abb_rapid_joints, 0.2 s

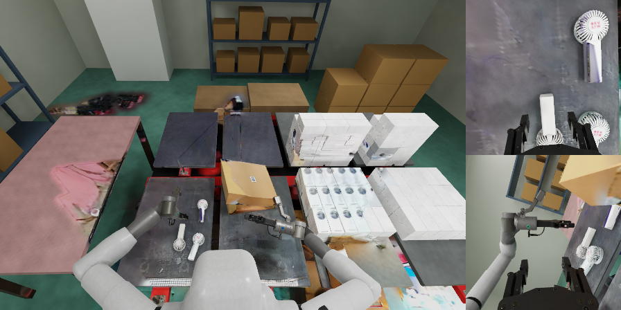R joints 39 59 -66 -87 114 31 49, 426 -87 212, 22 97 11, 36 3 -93, 50. L joints -74 57 78 -99 -147 47 71, 467 262 112, 28 -1 -96, -1 -100 0, 56. Camera -66 6 1162, 69 -2 -72, -1 -100 2
T_ROB_R: MoveAbsJ [39.1,59.1,-65.7,-87.3,113.7,31.2,49.5], vmax, fine, tool0;
T_ROB_R: g_MoveTo 50.3;
T_ROB_L: MoveAbsJ [-73.7,57.3,77.5,-99.2,-146.9,47.0,71.0], vmax, fine, tool0;
T_ROB_L: g_MoveTo 55.9;

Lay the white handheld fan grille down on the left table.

Stop;
